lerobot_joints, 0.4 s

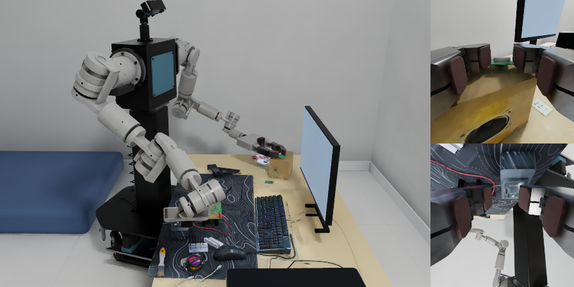R joints 148 -85 -15 -38 146 -126 -154, 332 -339 101, -35 74 -57, -91 -41 3, 52. L joints -67 -69 78 -80 -139 51 124, 563 421 134, 87 -50 -4, -50 -87 -2, 38. Camera 940 -1678 962, -32 88 -34, 94 34 0
{"right_j1.pos": 147.7, "right_j2.pos": -85.3, "right_j3.pos": -15.0, "right_j4.pos": -38.4, "right_j5.pos": 145.9, "right_j6.pos": -126.1, "right_j7.pos": -153.5, "right_grip.pos": 51, "left_j1.pos": -66.8, "left_j2.pos": -68.9, "left_j3.pos": 78.4, "left_j4.pos": -79.8, "left_j5.pos": -138.6, "left_j6.pos": 51.2, "left_j7.pos": 123.8, "left_grip.pos": 37}

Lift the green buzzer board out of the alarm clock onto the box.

{"right_j1.pos": 147.7, "right_j2.pos": -85.3, "right_j3.pos": -15.0, "right_j4.pos": -38.4, "right_j5.pos": 145.9, "right_j6.pos": -126.1, "right_j7.pos": -153.5, "right_grip.pos": 51, "left_j1.pos": -67.0, "left_j2.pos": -69.0, "left_j3.pos": 78.4, "left_j4.pos": -79.4, "left_j5.pos": -138.4, "left_j6.pos": 51.3, "left_j7.pos": 124.2, "left_grip.pos": 41}
